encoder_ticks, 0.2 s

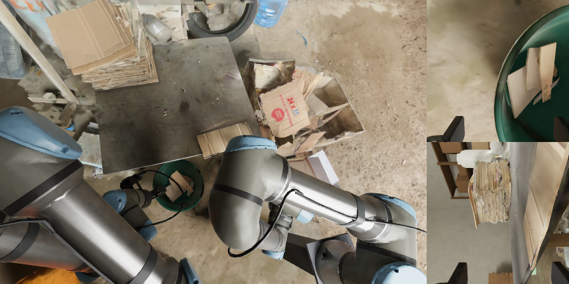R joints -30 -169 -137 127 75 90, 398 -27 483, 73 69 -1, 0 -1 -100, 84. L joints -59 -151 -145 22 76 12, 343 281 201, 9 -25 -96, 33 -91 26, 87. Camera 258 120 1139, 30 -15 -94, -19 -98 9
1704,123,485,3494,2899,3069,84,1381,325,402,2294,2915,2182,87

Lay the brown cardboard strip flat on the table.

1707,131,478,3500,2896,3068,88,1385,340,395,2286,2916,2187,88
